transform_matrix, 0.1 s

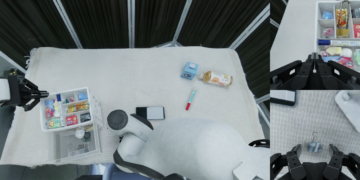R 330 27 39, 1 4 -100, -99 -16 -1, 61. L 457 336 263, 32 -43 -85, -95 -21 -25, 1. Camera 243 -39 851, 36 -1 -93, -2 -100 1
right matrix: 0.158 -0.987 0.005 0.330 -0.987 -0.157 0.045 0.027 -0.044 -0.012 -0.999 0.039; gripper: 0.061
left matrix: 0.071 -0.945 0.319 0.457 -0.880 -0.210 -0.426 0.336 0.470 -0.250 -0.847 0.263; gripper: 0.001

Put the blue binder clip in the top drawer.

right matrix: 0.156 -0.988 -0.012 0.328 -0.984 -0.156 0.080 0.035 -0.081 0.000 -0.997 0.025; gripper: 0.062
left matrix: 0.075 -0.949 0.307 0.453 -0.877 -0.209 -0.433 0.335 0.475 -0.237 -0.848 0.259; gripper: 0.000
